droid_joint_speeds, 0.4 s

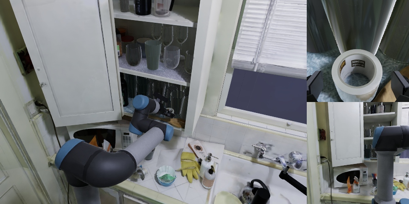R joints -224 -86 104 -157 -104 12, 516 -398 407, 35 -68 -64, -89 -46 0, 78. Camera -410 -16 1192, 78 -24 -58, -30 -96 1

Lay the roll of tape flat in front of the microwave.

[0.00, 0.02, 0.00, -0.02, 0.00, 0.00, 0.09]
